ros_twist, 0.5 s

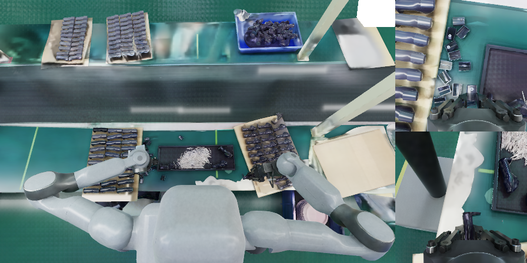R 234 -298 69, -8 41 -91, 98 18 -1, 17. L 318 235 66, 18 3 -98, 17 -98 0, 19. Camera 74 -41 1285, 33 1 -94, 0 -100 -1

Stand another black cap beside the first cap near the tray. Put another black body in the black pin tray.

right_twist: {linear: {x: 0.029, y: 0.119, z: -0.001}, angular: {x: 0.00, y: 0.01, z: -0.04}}
right_gripper: {position: 0.000}
left_twist: {linear: {x: 0.104, y: -0.046, z: -0.003}, angular: {x: 0.00, y: 0.01, z: -0.22}}
left_gripper: {position: 0.000}
